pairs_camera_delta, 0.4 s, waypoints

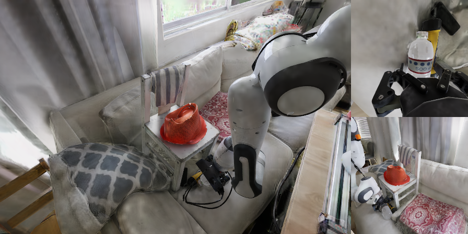R 196 299 881, -4 60 80, -52 -70 49, 88. Camera 900, -6 -73 -69

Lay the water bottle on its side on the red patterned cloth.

position x=+0 y=-1 z=-1 rotation rx=+0.2 ry=-0.1 rz=+0.1 grip=-4
